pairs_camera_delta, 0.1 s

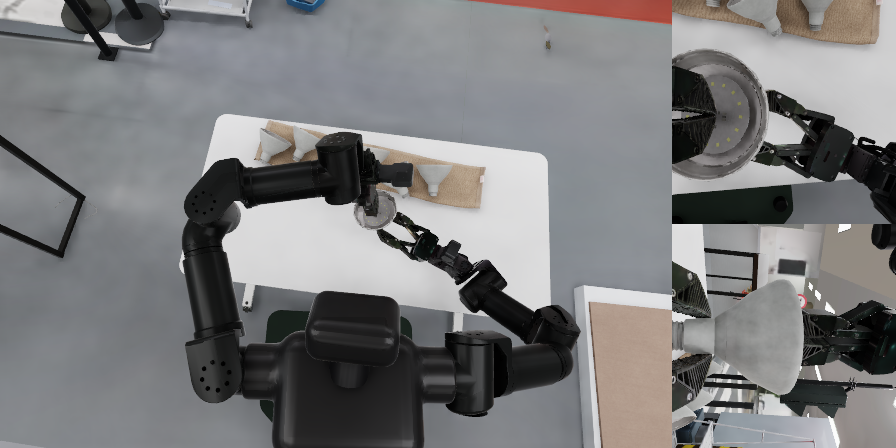R 127 -7 1206, -86 -51 2, 51 -84 21, 33. L 103 -37 1146, 28 40 87, -15 92 -37, 0. Camera 1354, 1 -31 -95

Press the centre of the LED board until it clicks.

R: position x=+0 y=+0 z=+0 grip=-33 | L: position x=+3 y=+4 z=+10 rotation rx=+0.1 ry=+0.1 rz=+0.0
